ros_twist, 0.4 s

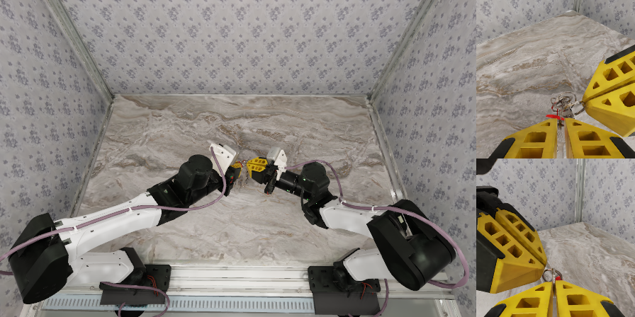R 273 -28 206, 44 90 -1, 90 -44 -1, 2. L 273 9 205, 67 -62 -40, -66 -75 6, 3. Camera -118 -2 871, 53 1 -85, 1 -100 0

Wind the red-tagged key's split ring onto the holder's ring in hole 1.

right_twist: {linear: {x: 0.000, y: 0.001, z: -0.001}, angular: {x: 0.01, y: 0.00, z: -0.01}}
right_gripper: {position: 0.000}
left_twist: {linear: {x: 0.001, y: 0.001, z: -0.001}, angular: {x: -0.01, y: -0.01, z: -0.01}}
left_gripper: {position: 0.000}
